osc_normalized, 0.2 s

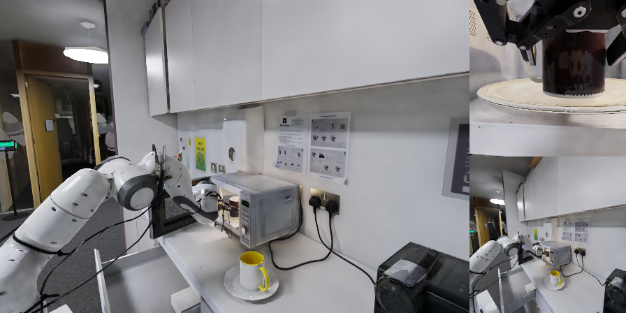R 866 4 96, 90 -15 -42, -17 -98 -2, 88. Camera -57 -754 548, 77 62 -14, 63 -78 -1

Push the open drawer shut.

[-0.162, 0.027, 0.026, 0.000, 0.000, 0.000, -1.00]
